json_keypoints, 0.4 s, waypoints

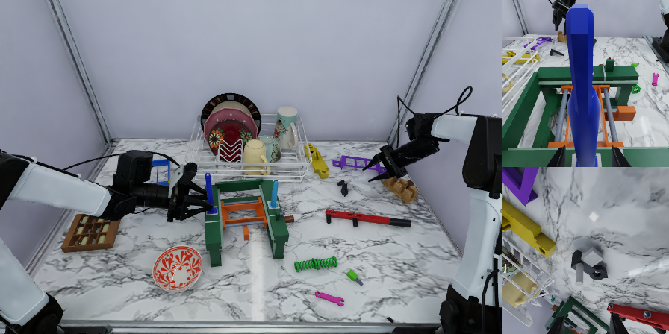R 458 -373 91, 21 60 -77, -74 -41 -53, 34. L 283 112 143, 13 -95 -28, -99 -14 1, 36. Camera -186 11 652, 77 -1 -64, 0 -100 2
{"right": {"points": [432.5, -445.1, 183.5, 478.0, -362.2, 104.9, 438.1, -384.5, 76.7]}, "left": {"points": [267.3, 226.4, 177.1, 254.9, 108.4, 143.6, 310.7, 116.1, 143.2]}}

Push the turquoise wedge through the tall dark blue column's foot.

{"right": {"points": [432.5, -445.1, 183.5, 478.3, -362.0, 105.1, 437.7, -384.6, 76.4]}, "left": {"points": [269.8, 262.0, 189.2, 260.7, 144.1, 154.3, 316.4, 153.1, 154.9]}}
